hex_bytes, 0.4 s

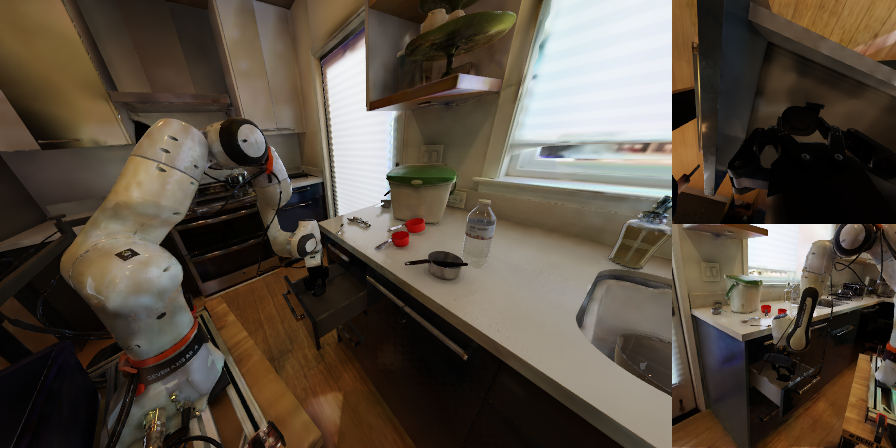R -133 631 669, 2 99 -13, 62 9 78, 64. Camera 380, -4 41 91, 100 9 0

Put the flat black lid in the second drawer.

8178128E67FA80D7F0BA6
